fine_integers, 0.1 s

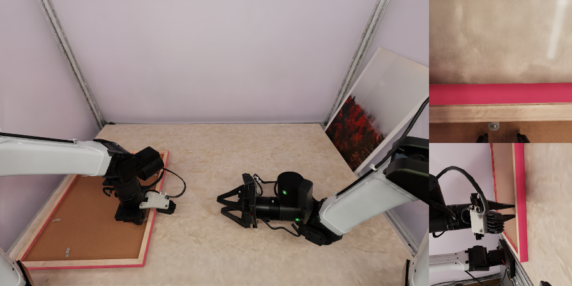R 217 -20 103, 20 96 -20, -5 -20 -98, 50. L 221 229 31, -2 4 -100, -100 -4 2, 18. Camera -86 3 579, 77 0 -64, 0 -100 0
21688,-2025,10266,-17694,1885,-1493,4958,22056,22872,3078,-22548,21674,585,1762

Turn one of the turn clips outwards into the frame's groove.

21694,-2022,10278,-17689,1883,-1495,4971,20680,25193,6281,-25226,18747,134,1682
